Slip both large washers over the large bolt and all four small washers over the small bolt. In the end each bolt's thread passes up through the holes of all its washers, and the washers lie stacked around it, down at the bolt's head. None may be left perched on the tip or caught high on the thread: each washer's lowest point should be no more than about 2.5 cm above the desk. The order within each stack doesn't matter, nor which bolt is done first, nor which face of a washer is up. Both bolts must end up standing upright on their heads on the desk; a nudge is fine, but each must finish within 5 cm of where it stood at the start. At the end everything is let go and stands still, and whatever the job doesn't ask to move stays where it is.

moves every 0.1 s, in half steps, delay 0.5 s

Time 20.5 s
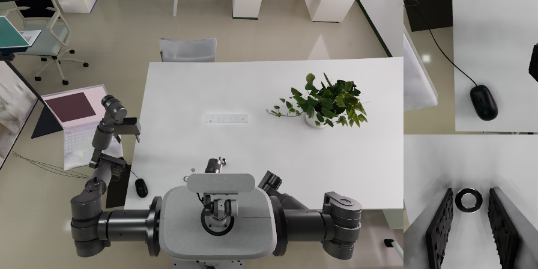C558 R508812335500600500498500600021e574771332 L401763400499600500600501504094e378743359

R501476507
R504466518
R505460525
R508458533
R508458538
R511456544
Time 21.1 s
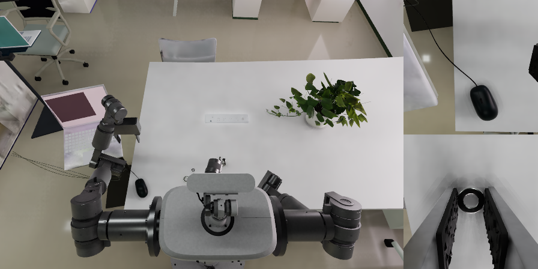C558 R509811335501600501499500600018e574771332 L401763400499600500600501504094e378743359

R512458547e509462554
R513458554e513458558
R515456559
R509474536
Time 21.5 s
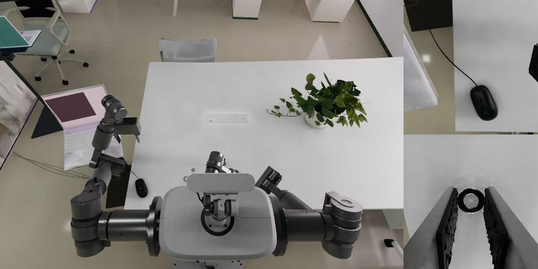C558 R510803341501600501499499600018e573767338 L401763400499600500600501504094e378743359

R504494511
hold
hold
hold
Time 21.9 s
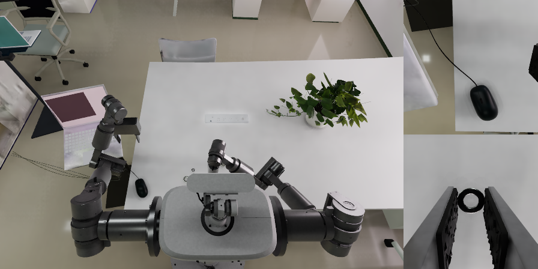C558 R512795349500600501499499600018e574760346 L401763400499600500600501504094e378743359

hold
R499498524500512500490e502496505
R505498588501544503490e508488515
R522498655501576503490e516480526
R546502683500588500490e519474532
R560506660498580499490e518474531
R549506603498552499490e514482521
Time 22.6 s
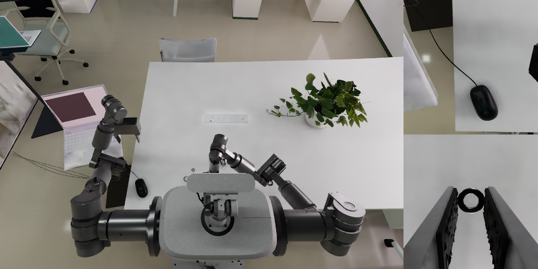C558 R514792355500600501500499600018e575757350 L401763400499600500600501504094e378743359

R522502540500520500490e507492508
R504500509
hold
hold
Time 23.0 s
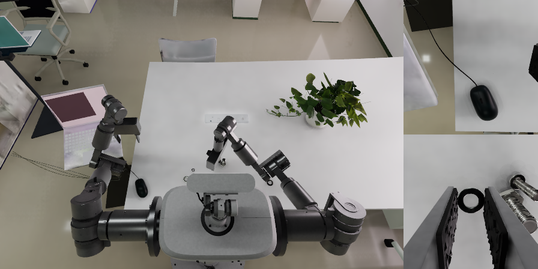C558 R518792381500600500544500590018e577754354 L401763400499600500600501504094e378743359

hold
R499506497e500504496
R502518492503500499490e504516488
R502520492e507518486
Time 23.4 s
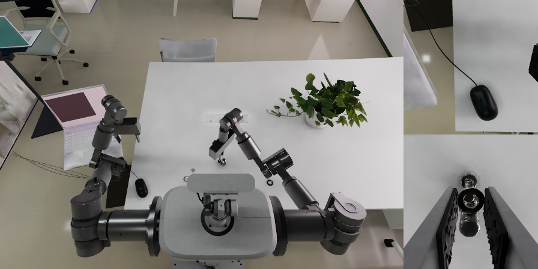C558 R525793394500600500563500577018e579752357 L401763400499600500600501504094e378743359

R500512496e504510493
hold
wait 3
R502500501501502503490e505504498
R504500504502500505490e513508497
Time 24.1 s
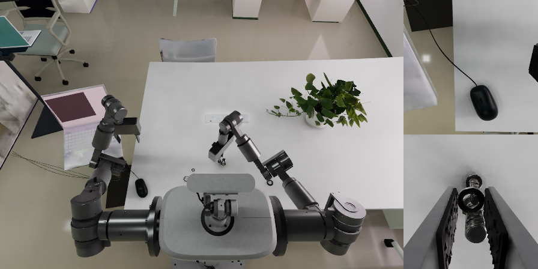C558 R524796393500600501563499578018e579754355 L401763400499600500600501504094e378743359

R504500504e513506497
R504500502e507504499
hold
hold
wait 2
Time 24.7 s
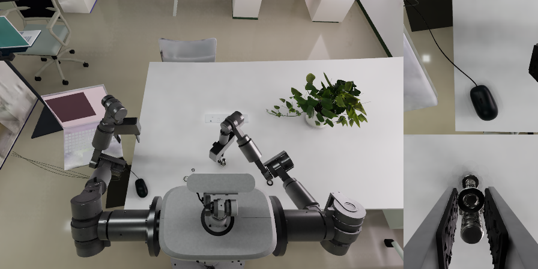C558 R525796394499600502564499577018e581755355 L401763400499600500600501504094e378743359

R500502500
R499504497499500502490
R499504497
R499504497
R499504497
R500506500
R502506501
R501504498499502502490
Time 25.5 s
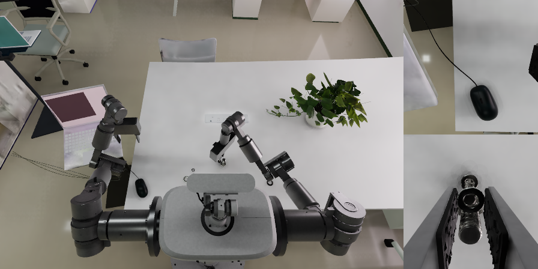C558 R525796394498600502564499577018e581756355 L401763400499600500600501504094e378743359

hold
R500504500
R502504501
R503506499
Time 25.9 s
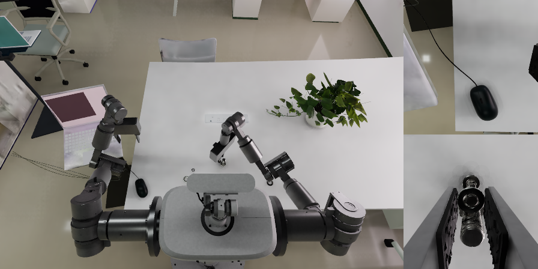C558 R525797393498600502564500577018e581756354 L401763400499600500600501504094e378743359

R501506498
hold
hold
hold
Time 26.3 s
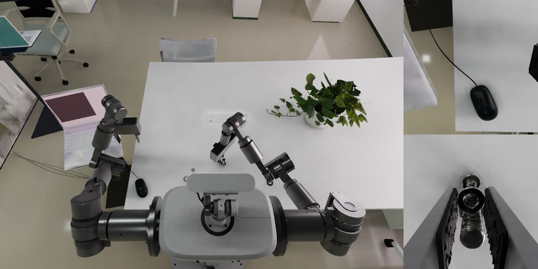C558 R525798393497600502564500577018e582757354 L401763400499600500600501504094e378743359

hold
hold
R500506500
R499510502501500503490
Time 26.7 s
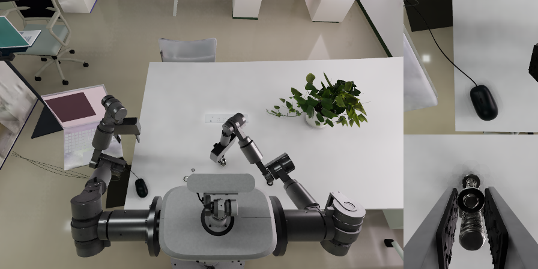C558 R526799393497600502564501577018e582757353 L401763400499600500600501504094e378743359

R499516502
R500522500500500504490
R500524500
R501524498499502502490
R500524500499502502490
R500524500498500504490
R500518500
